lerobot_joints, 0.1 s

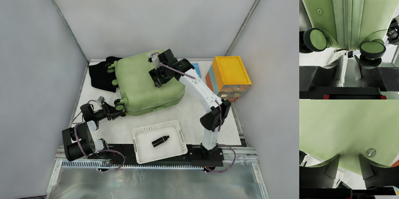R joints 36 109 119 -63 -4 -6, 358 -28 256, 44 43 -79, 70 -72 0, 57. L joints 23 74 13 27 79 -56, 227 210 129, 53 -84 -10, 5 -8 100, 30. Camera -161 2 956, 49 3 -87, 1 -100 -3
{"right_j1.pos": 35.7, "right_j2.pos": 108.5, "right_j3.pos": 119.0, "right_j4.pos": -63.0, "right_j5.pos": -4.2, "right_j6.pos": -6.0, "right_grip.pos": 67, "left_j1.pos": 22.6, "left_j2.pos": 74.3, "left_j3.pos": 13.2, "left_j4.pos": 26.8, "left_j5.pos": 78.6, "left_j6.pos": -55.8, "left_grip.pos": 36}

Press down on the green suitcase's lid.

{"right_j1.pos": 34.8, "right_j2.pos": 107.0, "right_j3.pos": 117.3, "right_j4.pos": -60.9, "right_j5.pos": -4.0, "right_j6.pos": -4.8, "right_grip.pos": 68, "left_j1.pos": 22.6, "left_j2.pos": 74.3, "left_j3.pos": 13.2, "left_j4.pos": 26.8, "left_j5.pos": 78.6, "left_j6.pos": -55.9, "left_grip.pos": 38}
